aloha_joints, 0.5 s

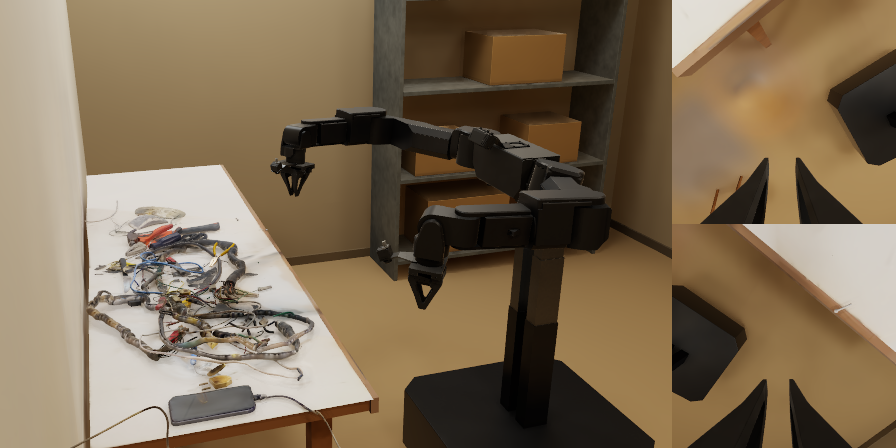R joints -95 50 91 -71 -94 17 89, 642 -342 130, 7 6 -100, 62 -78 0, 17. L joints 104 -64 -102 67 97 -31 -89, 583 475 138, 7 -6 -100, -55 -83 1, 21. Torso joints 140. Base. Camera 1161 1709 798, -28 -90 -34, -95 30 0
[1.811, -1.125, -1.772, 1.178, 1.701, -0.542, -1.551, 0.21, -1.667, 0.880, 1.583, -1.245, -1.632, 0.302, 1.559, 0.17, 0.140, 0.000, 0.000, 0.000]

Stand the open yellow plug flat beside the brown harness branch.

[1.811, -1.125, -1.772, 1.178, 1.702, -0.542, -1.551, 0.21, -1.667, 0.880, 1.583, -1.245, -1.633, 0.302, 1.559, 0.18, 0.140, 0.024, 0.000, 0.000]
